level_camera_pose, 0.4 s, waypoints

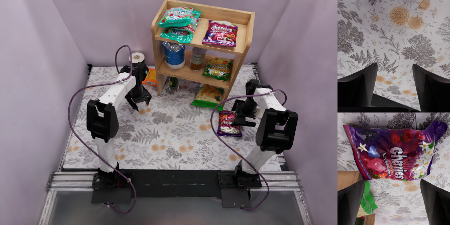R 339 878 488, -1 100 -1, -23 -1 -97, 89. L -158 830 537, -11 99 12, 79 1 61, 58. Camera 951, -1 86 51, 100 2 0
R585719372499600499477499403089 L461708384489599512579501561058

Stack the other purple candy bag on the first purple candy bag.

R585720372499600498477498403090 L461708384489599512579501561057
